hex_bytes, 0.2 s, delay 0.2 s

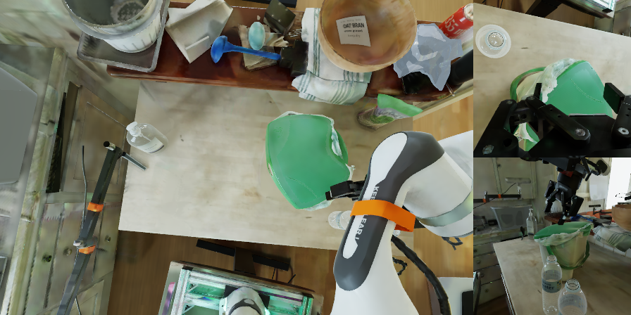R 268 705 1, -39 90 -21, -92 -40 1, 81. Camera 995, 0 99 14, 100 0 0

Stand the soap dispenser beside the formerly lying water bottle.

74390383C7D47AE715158
